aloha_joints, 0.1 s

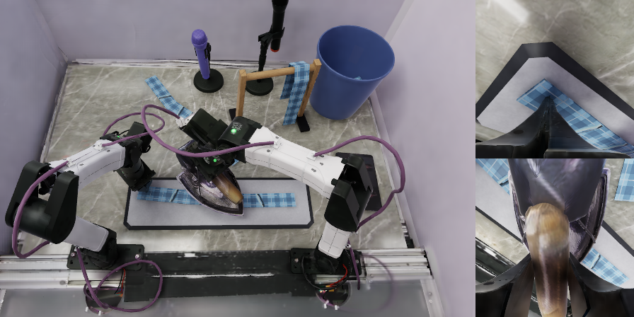R joints 61 100 91 -57 5 15, 198 28 168, 30 32 -90, 70 -71 -2, 37. L joints -19 82 42 -45 -9 -62, 206 230 25, 14 10 -98, 69 -72 3, 0. Camera -217 -6 980, 49 -4 -87, 1 -100 6
[-0.325, 1.430, 0.735, -0.782, -0.149, -1.083, 0.00, 1.058, 1.747, 1.588, -0.993, 0.096, 0.261, 0.42]

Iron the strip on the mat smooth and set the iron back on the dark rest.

[-0.323, 1.445, 0.722, -0.786, -0.158, -1.089, 0.00, 1.126, 1.881, 1.746, -1.031, 0.149, 0.262, 0.00]
